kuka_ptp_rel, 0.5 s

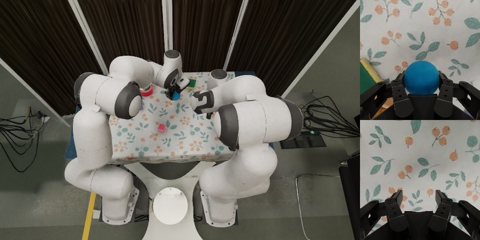R joints 3 1 2 -151 -2 151 69, 425 -213 106, -1 -2 -100, -96 29 0, 61. L joints -15 27 -10 -115 4 141 59, 547 -11 89, -2 -3 -100, -75 66 0, 52. Camera -164 -49 1144, 46 1 -89, 2 -100 1

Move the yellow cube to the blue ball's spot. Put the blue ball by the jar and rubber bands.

R: PTP_REL {A1 -0.08, A2 -0.20, A3 -0.14, A4 -0.39, A5 -0.69, A6 0.56, A7 0.38}
L: PTP_REL {A1 -1.68, A2 5.27, A3 0.12, A4 4.14, A5 0.78, A6 1.14, A7 -0.27}
L: GRIP(11.7)
